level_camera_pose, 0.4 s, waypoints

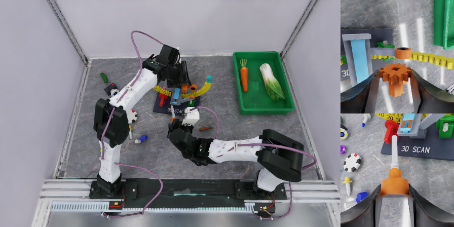R -14 825 399, -23 32 92, 93 35 11, 36. L 32 776 574, 50 75 43, 86 -48 -16, 46. Camera 948, -4 88 48, 100 4 0
R496706350477532592593535511036 L508694393550575543586452484046

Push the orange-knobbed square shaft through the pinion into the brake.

R507705350499526597587547488021 L508694393550575543586452484032
